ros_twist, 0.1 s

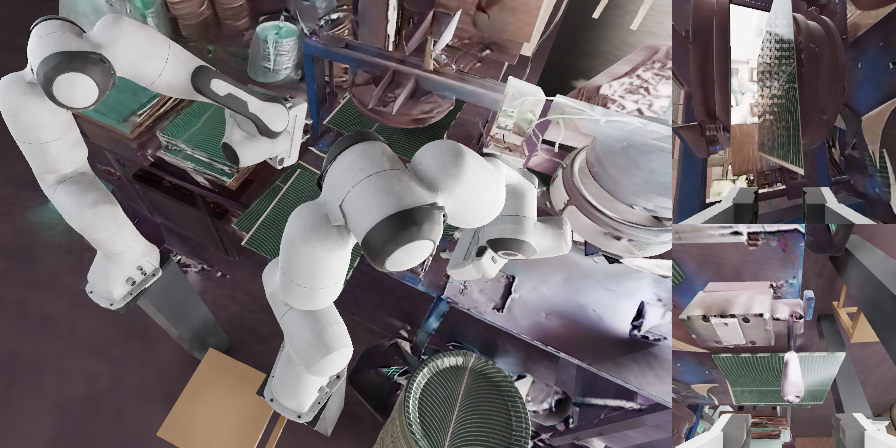R 372 -510 235, 0 71 -70, -100 1 0, 45. L 531 3 281, 91 -25 -32, -31 8 -95, 25. Camera -232 -501 1121, 49 26 -83, 47 -88 0

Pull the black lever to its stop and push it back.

right_twist: {linear: {x: 0.000, y: 0.000, z: 0.000}, angular: {x: 0.00, y: 0.00, z: 0.00}}
right_gripper: {position: 0.045}
left_twist: {linear: {x: -0.019, y: 0.003, z: 0.011}, angular: {x: 0.05, y: 0.07, z: -0.04}}
left_gripper: {position: 0.026}
